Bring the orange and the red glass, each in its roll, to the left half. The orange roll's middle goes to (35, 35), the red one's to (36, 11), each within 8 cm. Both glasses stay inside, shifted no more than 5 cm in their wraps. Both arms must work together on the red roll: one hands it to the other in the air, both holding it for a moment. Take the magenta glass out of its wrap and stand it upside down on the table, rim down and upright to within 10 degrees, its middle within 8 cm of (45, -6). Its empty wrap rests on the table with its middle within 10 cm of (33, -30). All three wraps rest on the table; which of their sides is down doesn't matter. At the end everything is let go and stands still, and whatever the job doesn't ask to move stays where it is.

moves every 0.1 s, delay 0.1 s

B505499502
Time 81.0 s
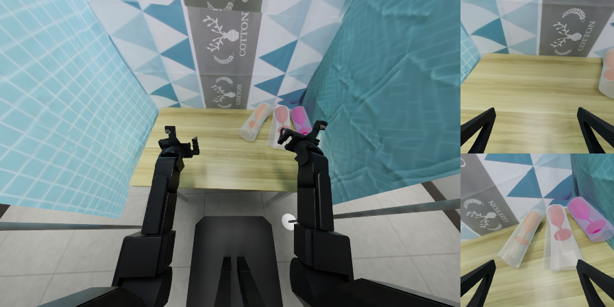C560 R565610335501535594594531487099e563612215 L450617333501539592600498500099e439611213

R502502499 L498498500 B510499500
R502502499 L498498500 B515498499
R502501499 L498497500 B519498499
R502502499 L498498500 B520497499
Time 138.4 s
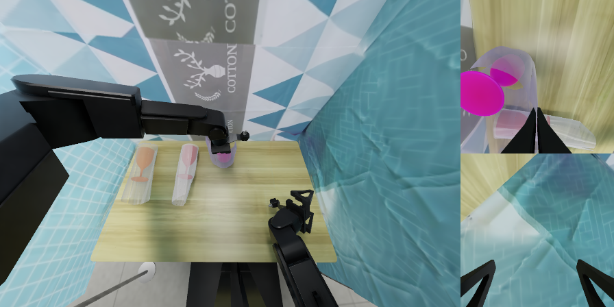C560 R576625273584520551479426563099e568597180 L492618321506600504511503401002e420536305

hold
hold
L500489502500500500506
L500477505
L500458507
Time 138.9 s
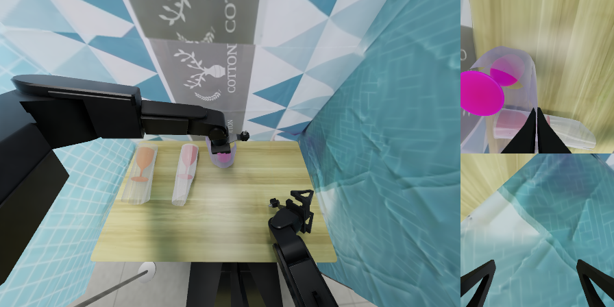C560 R576625273584520551479426563099e568597180 L492618321506600503511503401001e419535305

L501442510
L503432508503501498500
L499432505
L500431504503501498500
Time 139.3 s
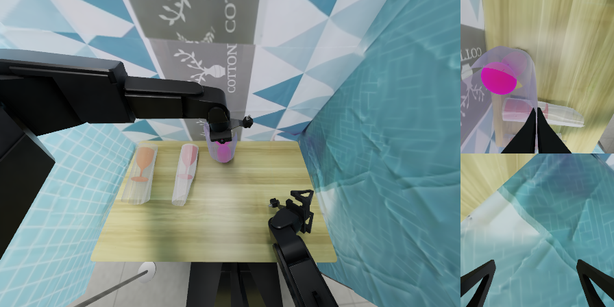C560 R576625273584520551479426563099e568597180 L493599322505600502511501401001e418525306

L501431503503501498500
L500431503503501498500e495445494
L500431503503501498500e497441492
L496455506504501501500
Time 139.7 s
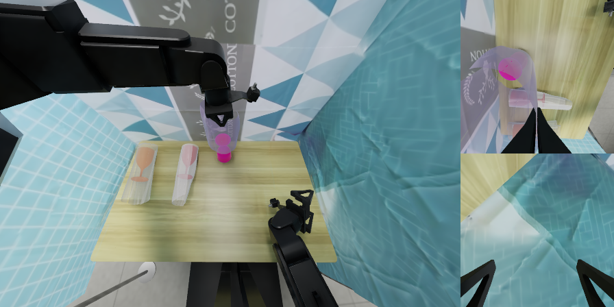C560 R576625273584520551479426563099e568597180 L494574322507600501511501401001e415510305

L497484502
L497499498
L497498498
L497498499
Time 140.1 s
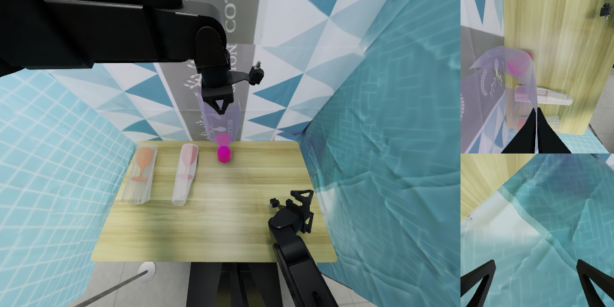C560 R576625273584520551479426563099e568597180 L494567324507600504511503401001e415502304

L497498499
L499498499
L500498499
L500498500
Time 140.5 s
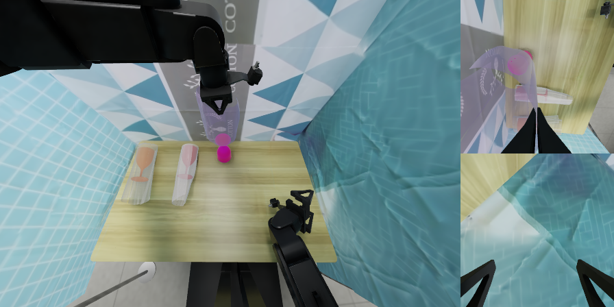C560 R576625273584520551479426563099e568597180 L493567323507600503511503401001e415502303

L500498500
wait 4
L515501496500497496500
L530503493499494493500
L538505488498496491500e522499511
L531505488498500494500e521493509
